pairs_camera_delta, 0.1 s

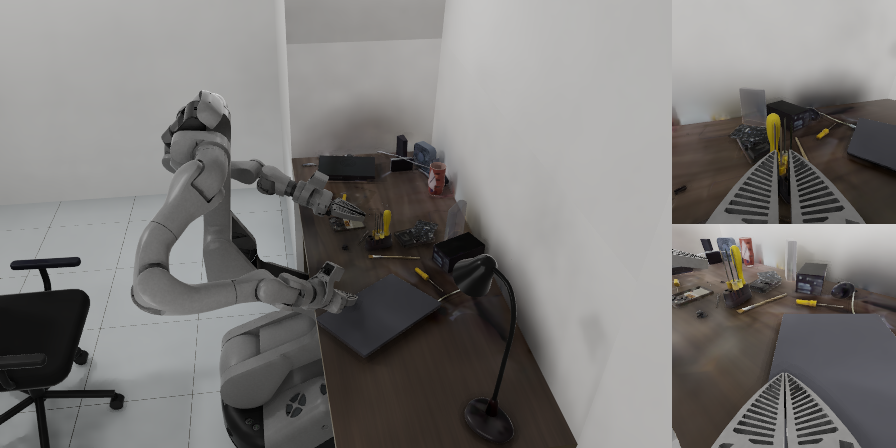R 53 225 1801, 53 16 83, 75 38 -55, 0. L 84 -26 2027, 93 37 1, -21 55 -81, 12. Camera 1239, 0 -83 -56

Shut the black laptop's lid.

R: position x=+1 y=+2 z=+0 rotation rx=+0.0 ry=+0.2 rz=-0.1 | L: rotation rx=-0.1 ry=+0.0 rz=+0.0 grip=+1
